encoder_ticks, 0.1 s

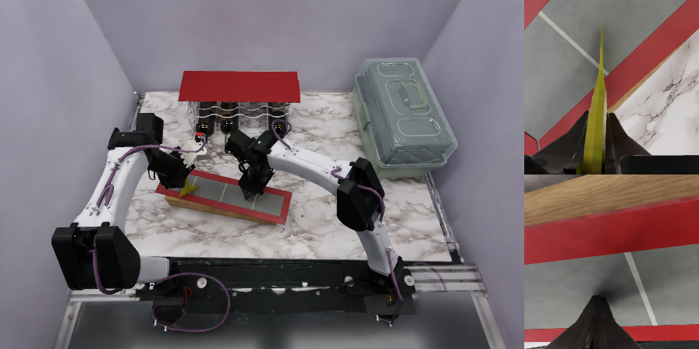R joints 52 125 110 -66 1 84, 249 78 82, 8 11 -99, -52 -84 -13, 0. L joints 0 80 69 -66 24 58, 264 274 146, 21 -39 -90, -87 -49 1, 7. Camera -110 43 852, 49 -1 -87, -1 -100 0
2643,3469,3296,1296,2061,3009,0,2051,2959,2832,1300,2317,2713,7

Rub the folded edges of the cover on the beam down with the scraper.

2644,3474,3330,1221,2061,3001,0,2054,2949,2885,1242,2317,2711,0
